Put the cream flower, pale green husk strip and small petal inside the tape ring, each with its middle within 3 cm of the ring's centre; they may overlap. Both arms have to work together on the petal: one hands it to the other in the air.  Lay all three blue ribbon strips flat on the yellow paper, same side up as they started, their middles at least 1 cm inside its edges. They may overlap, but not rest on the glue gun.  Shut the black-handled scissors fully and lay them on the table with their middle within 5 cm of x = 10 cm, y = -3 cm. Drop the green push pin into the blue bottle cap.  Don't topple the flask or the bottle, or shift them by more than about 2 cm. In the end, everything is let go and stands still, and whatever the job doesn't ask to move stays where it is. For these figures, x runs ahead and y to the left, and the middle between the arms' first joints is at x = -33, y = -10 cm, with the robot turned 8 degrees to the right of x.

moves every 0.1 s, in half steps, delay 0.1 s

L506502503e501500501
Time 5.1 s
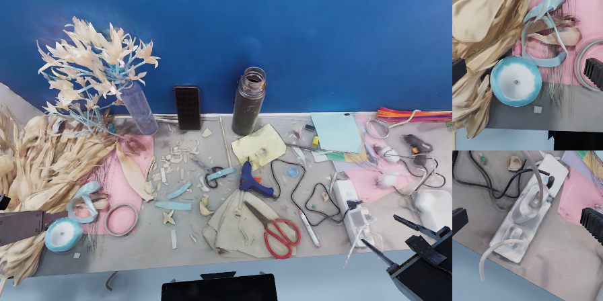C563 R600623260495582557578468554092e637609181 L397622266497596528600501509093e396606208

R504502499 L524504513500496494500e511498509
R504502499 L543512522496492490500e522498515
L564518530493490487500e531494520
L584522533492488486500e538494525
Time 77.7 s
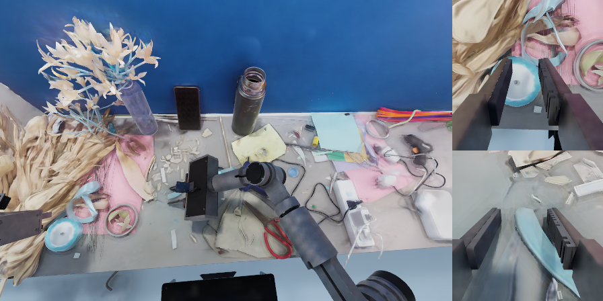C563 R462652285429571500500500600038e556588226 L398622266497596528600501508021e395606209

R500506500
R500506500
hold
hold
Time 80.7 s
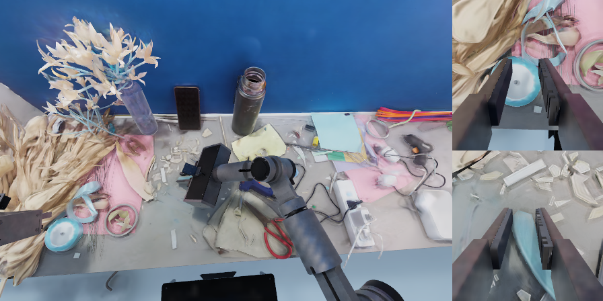C563 R470647301437575520532501595019e553589223 L398622266497596528600501508021e395606209

R576496585500558497490e488502481
R590494585500560497490e488502481
R601496583501562499490e486500483
R614494576503564500490e486500480
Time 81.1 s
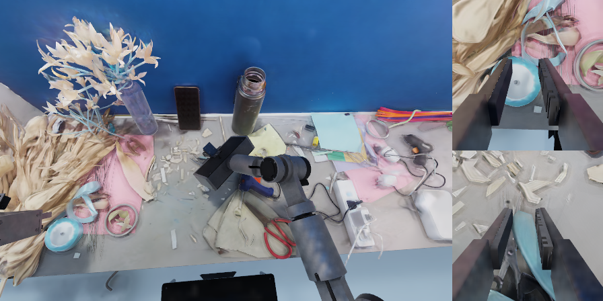C563 R488646319454577544570500572019e551589219 L398622266497596528600501508021e395606209

R623496565504562502490e486500480
R626496557506560500490e489500483
R625498544506556500489e490500484
R621496531507550502500e490500484
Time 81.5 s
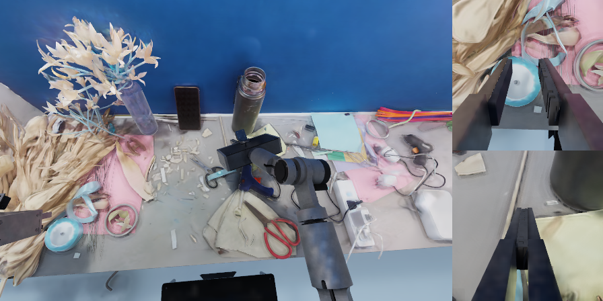C563 R514645333478575563595500533000e548589215 L398622266497596528600501508021e395606209

R611498521507546502500e490500484
R500500500500500500500
R500500500500500500500
R525498503503514503500
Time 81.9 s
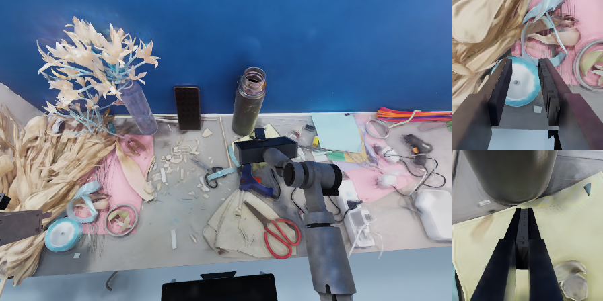C563 R527645336490573568599500514000e547589213 L398622266497596528600501508021e395606209

R518500505501506499500
hold
hold
hold
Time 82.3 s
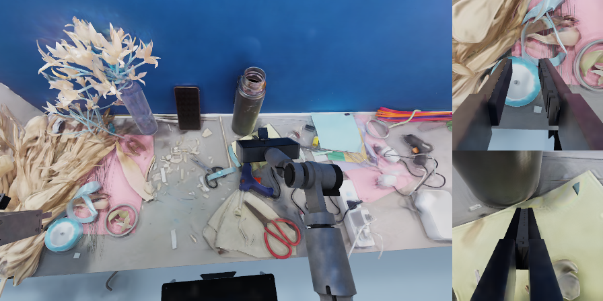C563 R530645336493572569600500510000e547589213 L398622266497596528600501508021e395606209

hold
R500488500500500500530
R500476500500500500530
R500482500500500500522
R500494500500500500509e511510503
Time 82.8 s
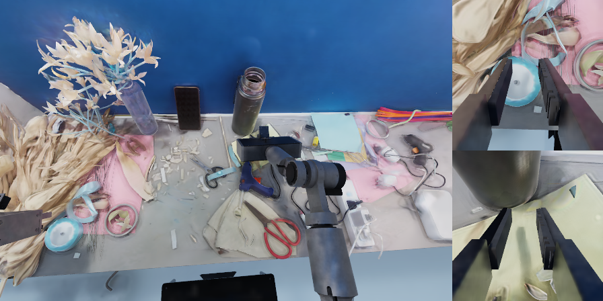C563 R530643336493573568600501509025e546588213 L398622266497596528600501508021e395606209

Re513512502
hold
hold
hold
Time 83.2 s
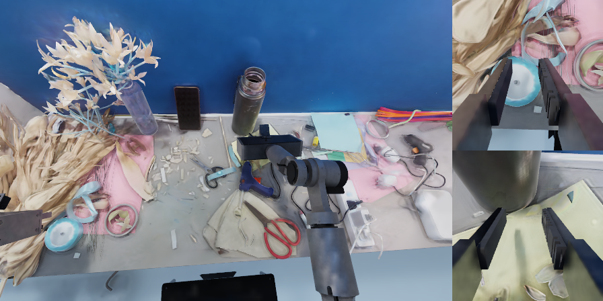C563 R530641337493572569600500510030e547589213 L398622266497596528600501508021e395606209

hold
hold
R497500500500498500500e501500501
R493502498499494496500e503500503
R487502498496486493500e505500509
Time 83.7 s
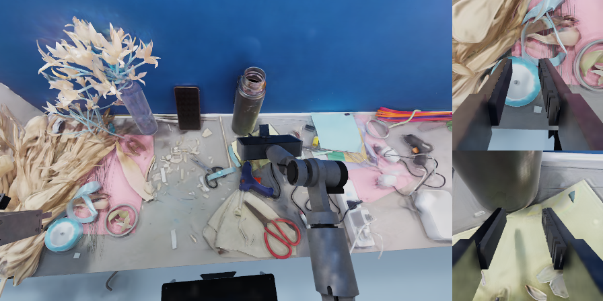C563 R529642336493573568599500511030e547589214 L398622266497596528600501508021e395606209

R479504495496480490500e507498513
R475502494496474487500e508498514
R470504492493468484500e509498519
R469504491492464483500e512496524
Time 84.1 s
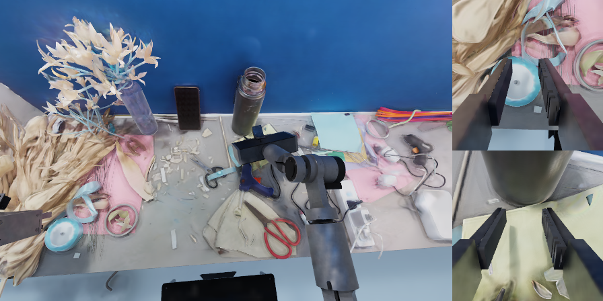C563 R525643335488576564596492528030e549589216 L398622266497596528600501508021e395606209

R466504485493458481500e512496524
R466504482493454481500e514494523
R467506479492452480500e515492527
R468506475492450480500e518492530
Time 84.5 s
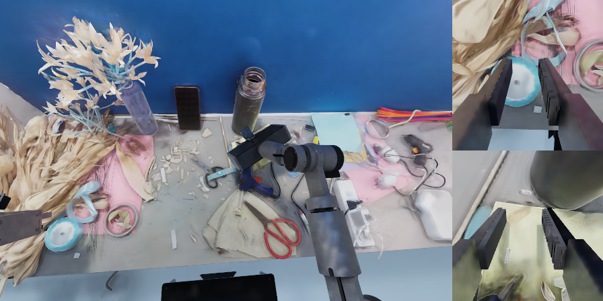C563 R518644331480581554580481557030e552588221 L398622266497596528600501508021e395606209

R472506471492446480500e516492529
R477504470492444480500e516490529
R481502468493444481500e516490529
R484504466495446483500e518490527
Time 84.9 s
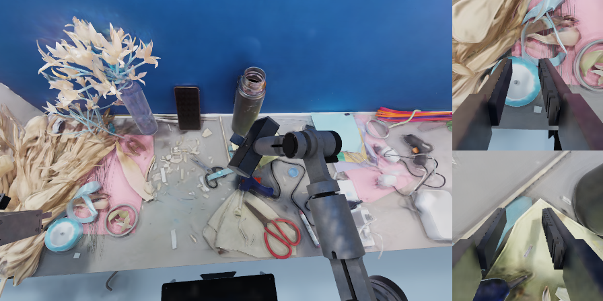C563 R512645325474588540546475585030e555586228 L398622266497596528600501508021e395606209

R488502464495446486500e518490524
R494500464495446489500e516488526
R497500465495450489500e516488526
R499500467495454491500e516486523
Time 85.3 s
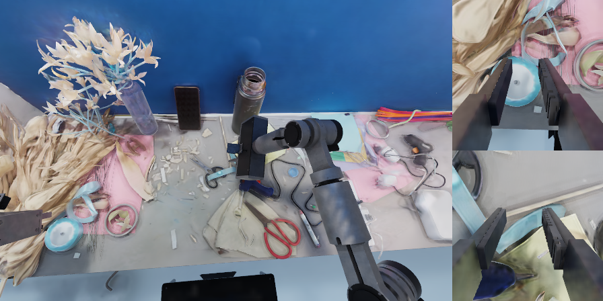C563 R509646317470592525505476597030e559584233 L398622266497596528600501508021e395606209

R502496470494458494500e515486522
R502496473496462496500e512488519
R503496477496468496500e511490514
R503496480497476497500e510492513
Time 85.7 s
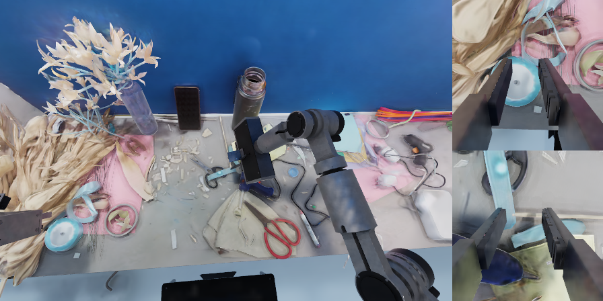C563 R510645311469594512475479595030e561581237 L398622266497596528600501508021e395606209

R503496486499482499500e507496507
R503498492499490499500e504496504
Re503498503
hold
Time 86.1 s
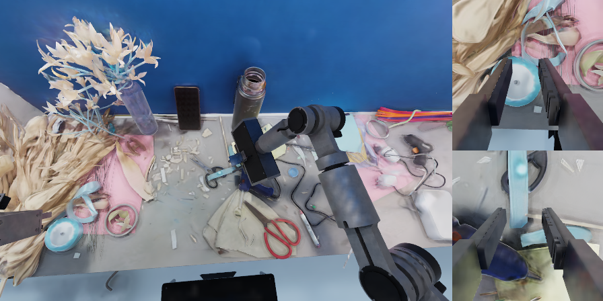C563 R510645308469595508464481591030e563580239 L398622266497596528600501508021e395606209

hold
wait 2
R497506497500498500505
R496510496500500500505
R496510496
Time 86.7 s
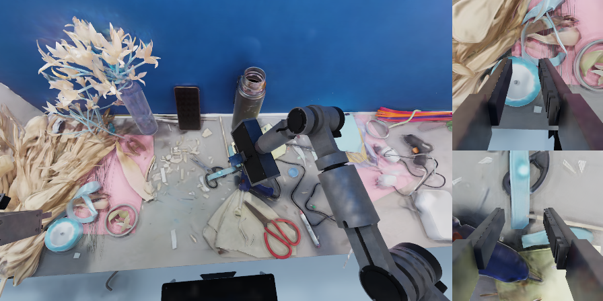C563 R510645308469595507464481591033e563580239 L398622266497596528600501508021e395606209

R497510497
R499510499
R497508500
R499508499
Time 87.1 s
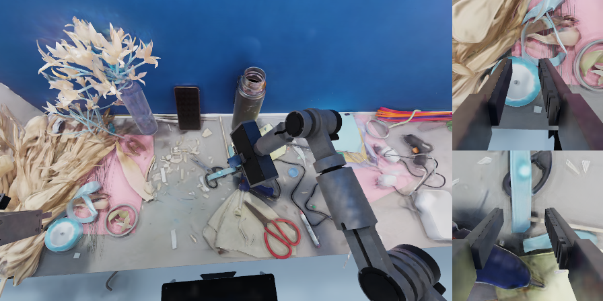C563 R509647307469595508464481591034e563581238 L398622266497596528600501508021e395606209

R499508499
R499508499
R499506499
R499504499
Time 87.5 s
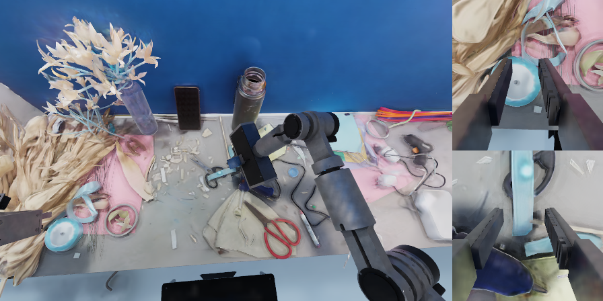C563 R509649307469595508464481591034e563581238 L398622266497596528600501508021e395606209

R500504500
R500506500
R500504500
R500504500
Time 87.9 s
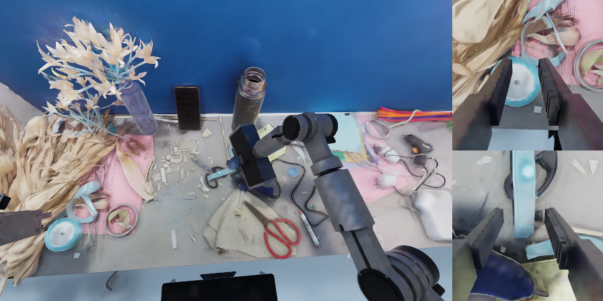C563 R509650307469595508464481591034e563582237 L398622266497596528600501508021e395606209

R500506500
R500506500
R500504500
R500504500
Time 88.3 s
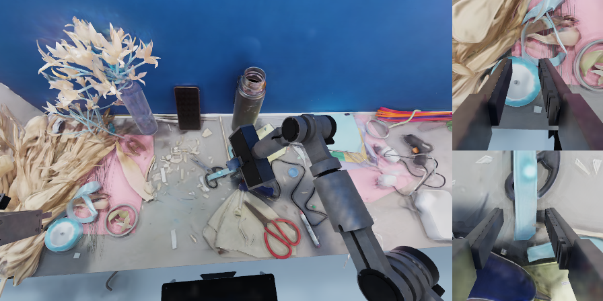C563 R509651307469595508464481591034e563582237 L398622266497596528600501508021e395606209

R500506500
R500506500
hold
hold
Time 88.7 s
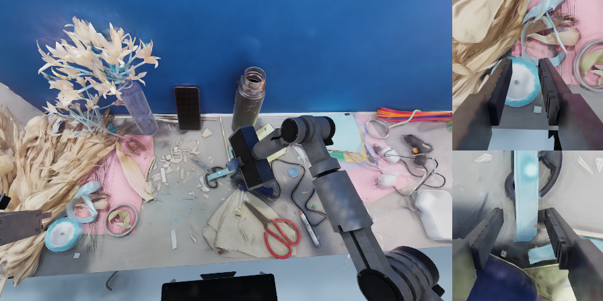C563 R509652307469595508464481591034e563582237 L398622266497596528600501508021e395606209

hold
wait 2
R500500500500500500466
R500500500500498500466
R501500501500500500476
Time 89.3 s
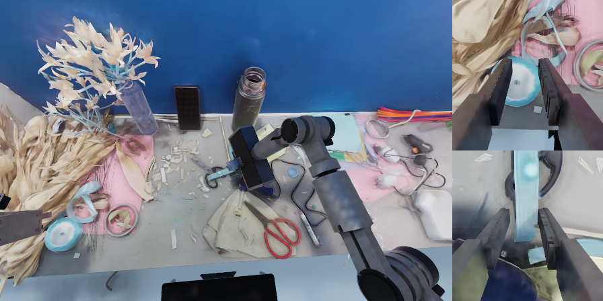C563 R509652307469595508464481591021e563582237 L398622266497596528600501508021e395606209

R500500500500500500482
R499500501500500500482
R500500500500500500482
R500488500
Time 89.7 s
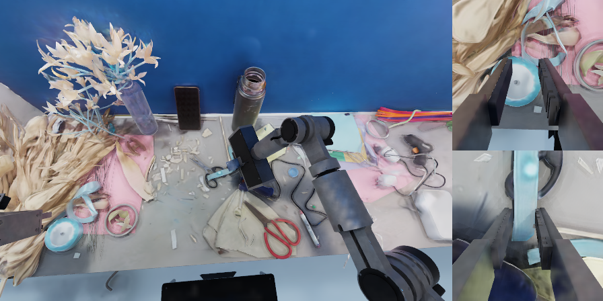C563 R509652307469595508464481591019e563582237 L398622266497596528600501508021e395606209

R500476500
R500472500
R500472500
R500470500
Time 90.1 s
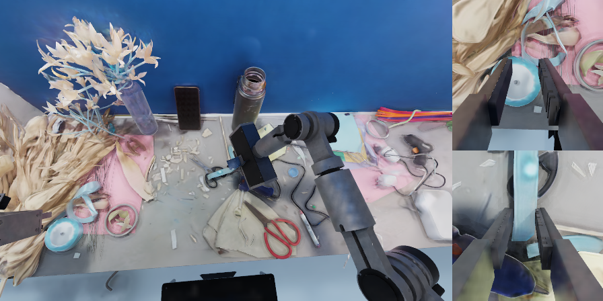C563 R509648306469595507464481591019e562581237 L398622266497596528600501508021e395606209

R500470500
R499476501
R499488501
hold
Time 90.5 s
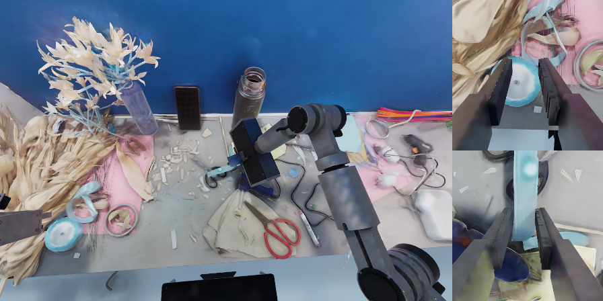C563 R509643306469595507464481591019e562580238 L398622266497596528600501508021e395606209

hold
hold
R503500503500504500490e500500500
R510498510500512500490e499502499
R517498520500524500490e496502496
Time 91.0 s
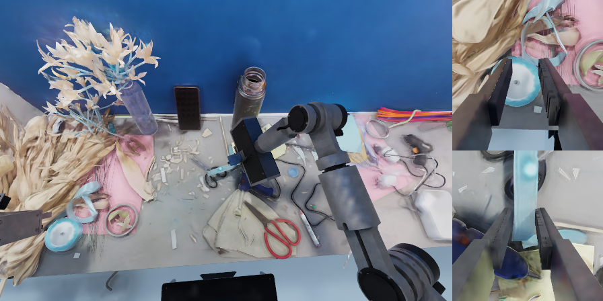C563 R509642307469595508466481592019e562580238 L398622266497596528600501508021e395606209

R528498529499538499490e494502494
R537496536500548497490e493502493
R547496541501554499490e492504491
R559500541500560500490e492504489
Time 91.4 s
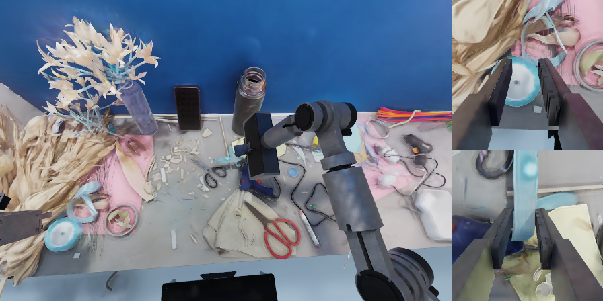C563 R516641314474595517496482598019e560581237 L398622266497596528600501508021e395606209

R568502540500564500490e492502491
R573502536500566500490e490504490
R577504529500566500490e490504490
R579508522500562500490e492504489
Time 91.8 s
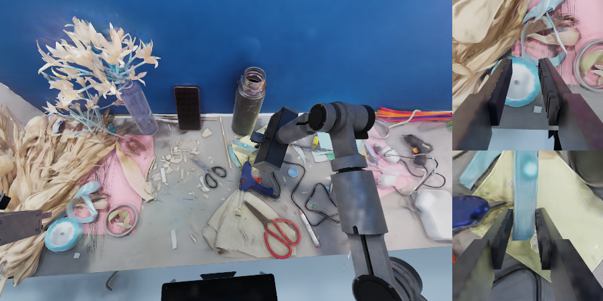C563 R531641322485595527543482589019e559581235 L398622266497596528600501508021e395606209

R576510516500560500490e493504490
R571510510503552500490e493504490
R561508506503542500490e493504490
R545508501500532500490e496502496
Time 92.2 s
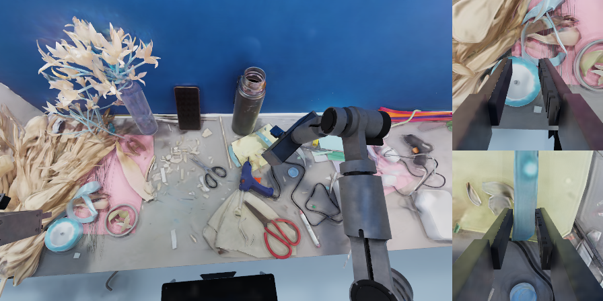C563 R547643325497595531575482563019e557582233 L398622266497596528600501508021e395606209

R528504501500518500490e499500499
R511502500e499500499
hold
hold
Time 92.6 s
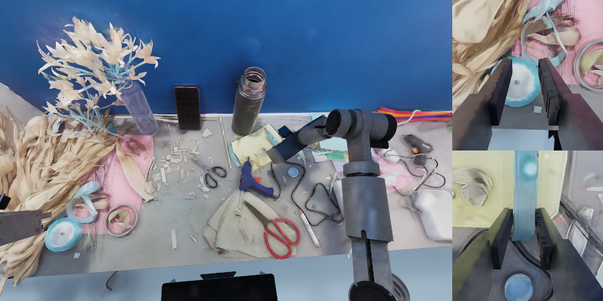C563 R552644325500595531582482554019e557582232 L398622266497596528600501508021e395606209

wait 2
R496504504
R493508507
R494508508
R497506508
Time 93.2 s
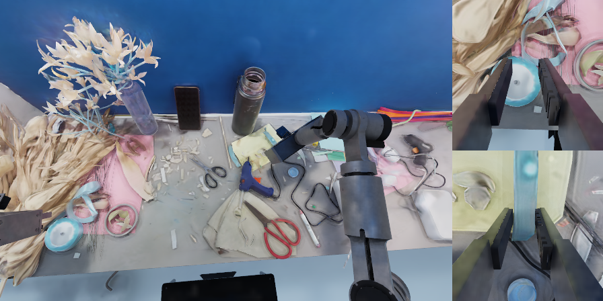C563 R551645326500595531582482554019e557582233 L398622266497596528600501508021e395606209

R497506506
R498506504
R498506504
R498506504
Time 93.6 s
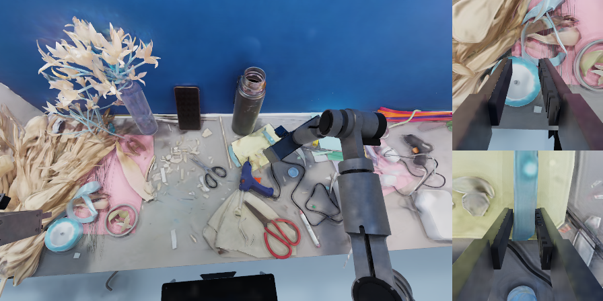C563 R550647327500595531582482554019e558581234 L398622266497596528600501508021e395606209

R497506503
R499506501
R499504501
R499504501
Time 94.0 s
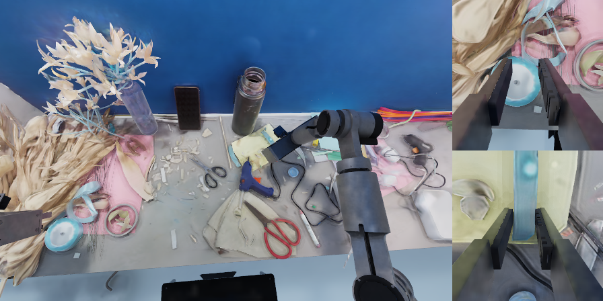C563 R550648328500595531582482554019e558581234 L398622266497596528600501508021e395606209

R500504500
R501504501
R500504500
R500504500
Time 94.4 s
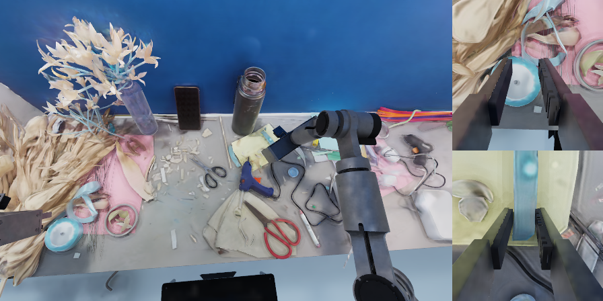C563 R550649328500595532582482554019e559581234 L398622266497596528600501508021e395606209

R500504500e511506503
R500506500e511506503
R501506501
R500504500
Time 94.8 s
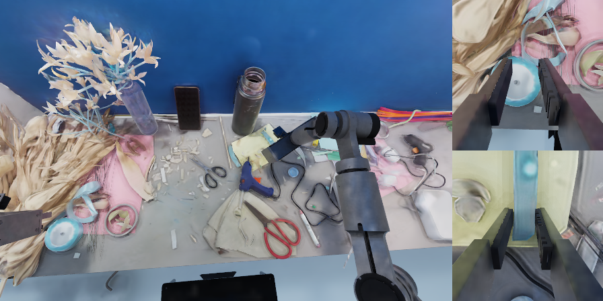C563 R550650328501595532582481554019e560582235 L398622266497596528600501508021e395606209

R500504500
hold
hold
hold
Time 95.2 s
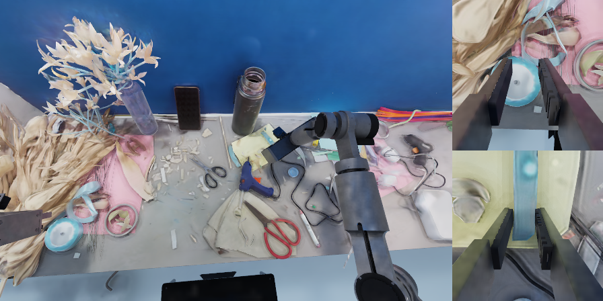C563 R550650328501595532582481554019e560582235 L398622266497596528600501508021e395606209

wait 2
R500500500500498500514
R500500500500498500511
R500500500500500500506
hold
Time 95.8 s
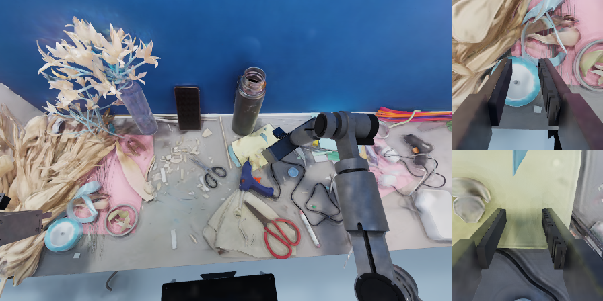C563 R550650328501595532582481554029e560582235 L398622266497596528600501508021e395606209

hold
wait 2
R500488500
R500476500
R500474500
